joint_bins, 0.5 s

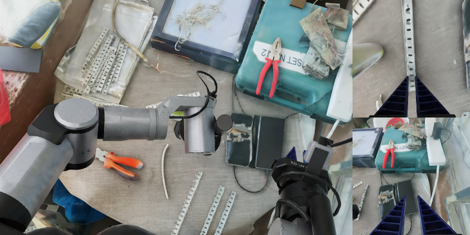R joints -5 -4 -4 -141 -9 89 -92, 409 -226 226, 77 7 -64, 9 -100 0, 24. L joints -65 18 -70 -66 54 73 24, 380 13 14, 12 0 -99, 1 -100 0, 14. Camera 182 -12 1037, 23 10 -97, 40 -92 0

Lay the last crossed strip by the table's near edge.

128 128 128 128 128 128 128 61 125 134 131 115 130 136 124 11
